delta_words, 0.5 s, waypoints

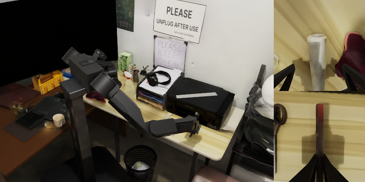R 378 1206 1267, 21 91 37, 87 -1 -49, 13. L -196 1178 1731, -1 100 -1, -94 -1 -33, 89. Camera 1255, 0 56 83, 100 0 0

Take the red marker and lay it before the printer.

R down 1 away 4 tipaway 0 close 13 L right 1 up 2 away 3 tipaway 1 ccw 1 open 1
